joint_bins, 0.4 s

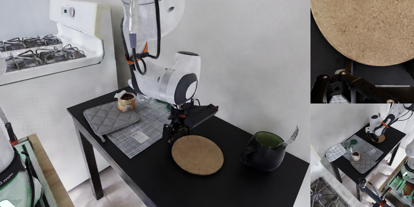R joints -42 35 28 -126 -38 153 -72, 523 -104 1, 3 -2 -100, -100 3 -3, 88. Camera 95 -427 499, 57 62 -53, 75 -66 3

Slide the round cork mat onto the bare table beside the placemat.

123 128 130 130 131 125 121 255
